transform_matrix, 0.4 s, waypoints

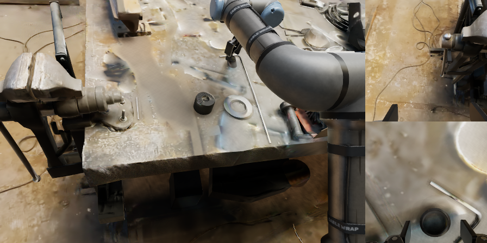R 792 -555 41, 0 0 -100, 52 -85 0, 65. L 374 379 375, 48 1 -88, 2 -100 0, 88. Camera 75 -2 712, 52 -29 -80, -30 -94 15
right matrix: 0.855 0.519 -0.002 0.792 0.519 -0.855 0.004 -0.555 0.001 -0.004 -1.000 0.041; gripper: 0.065
left matrix: 0.877 0.023 0.480 0.374 0.019 -1.000 0.015 0.379 0.481 -0.004 -0.877 0.375; gripper: 0.088

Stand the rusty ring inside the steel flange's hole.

right matrix: 0.855 0.519 -0.002 0.793 0.519 -0.855 0.004 -0.555 0.000 -0.004 -1.000 0.026; gripper: 0.066
